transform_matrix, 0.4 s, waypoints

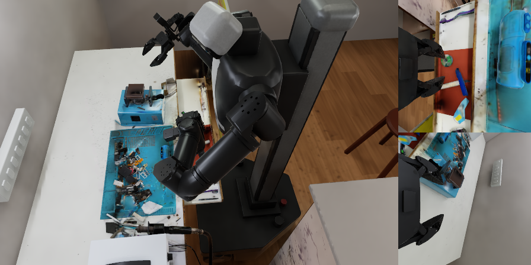R 374 -442 205, 76 32 -57, 39 -92 0, 92. L 130 -25 -9, -23 -1 -97, 2 -100 1, 59. Camera 221 716 1107, -6 -61 -79, -100 9 0
right matrix: 0.525 0.388 0.758 0.374 0.224 -0.922 0.316 -0.442 0.821 0.004 -0.571 0.205; gripper: 0.092
left matrix: 0.974 0.019 -0.227 0.130 0.017 -1.000 -0.011 -0.025 -0.227 0.007 -0.974 -0.009; gripper: 0.059

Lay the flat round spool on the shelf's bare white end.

left matrix: 0.975 -0.137 -0.177 0.123 -0.135 -0.991 0.026 0.000 -0.179 -0.002 -0.984 -0.010; gripper: 0.060
